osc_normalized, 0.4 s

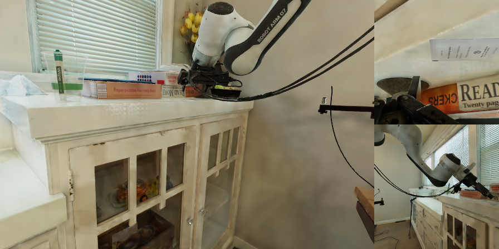R 730 -247 37, 45 -58 -68, 79 61 0, 88. Camera 396 509 63, 42 -89 -20, -90 -44 6

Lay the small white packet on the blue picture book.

[0.009, 0.002, -0.071, 0.000, -0.002, 0.007, -1.00]
